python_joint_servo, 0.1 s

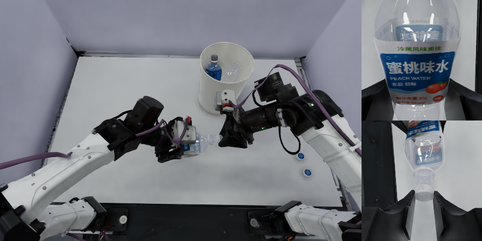R joints 27 79 81 -66 -45 -43, 205 -87 252, -3 78 -63, 99 -8 -15, 27. L joints -40 75 58 -32 35 35, 206 33 170, 5 -77 -63, -100 -5 -3, 54. Camera -27 29 799, 47 0 -88, 2 -100 1
right.servo_j([0.466, 1.372, 1.406, -1.146, -0.784, -0.752])
right.gripper.move(0.027)
left.servo_j([-0.699, 1.316, 1.008, -0.551, 0.603, 0.618])
left.gripper.move(0.054)

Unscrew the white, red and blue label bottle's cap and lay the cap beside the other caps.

right.servo_j([0.455, 1.370, 1.433, -1.161, -0.812, -0.779])
right.gripper.move(0.000)
left.servo_j([-0.699, 1.318, 1.007, -0.586, 0.588, 0.620])
left.gripper.move(0.015)
